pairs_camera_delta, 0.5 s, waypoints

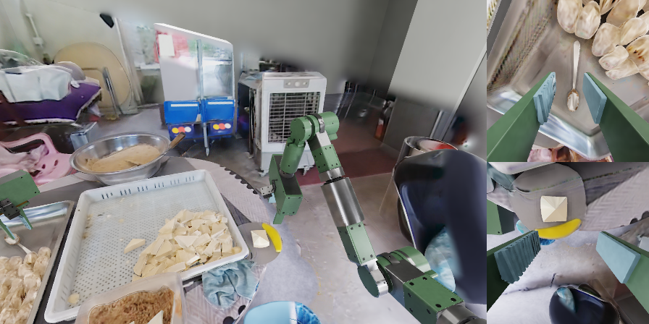R 93 141 684, -10 75 66, -10 -66 74, 70. L -630 189 651, 1 86 50, -45 45 -77, 34. Base. Camera 584, 2 -86 -51

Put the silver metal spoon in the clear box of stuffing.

R: rotation rx=+0.1 ry=+0.0 rz=+0.0 grip=+1 | L: position x=-25 y=+19 z=+11 rotation rx=+0.4 ry=+0.1 rz=+1.7 grip=-1
